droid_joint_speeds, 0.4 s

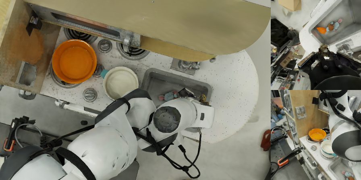R joints -16 58 -16 -101 18 180 -2, 588 -409 113, 24 -33 -91, 63 77 -11, 29. Camera 482 -217 1335, 7 2 -100, 31 -95 0

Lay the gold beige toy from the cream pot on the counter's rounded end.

[-0.01, 0.45, -0.18, 0.62, 0.07, -0.07, 0.28, 1.00]
